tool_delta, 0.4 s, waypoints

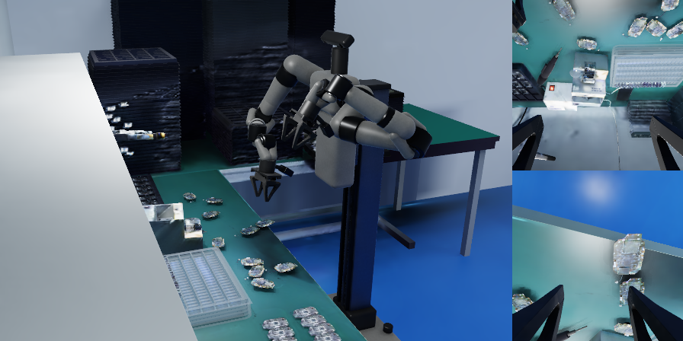R 23 732 1742, -14 98 -11, 57 -1 -82, 54. L 105 485 1588, -52 84 -17, 31 -1 -95, 89. Camera 829, 0 34 94, 100 0 0

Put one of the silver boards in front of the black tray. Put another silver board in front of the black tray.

R489541518499496496501 L500500500500500500501
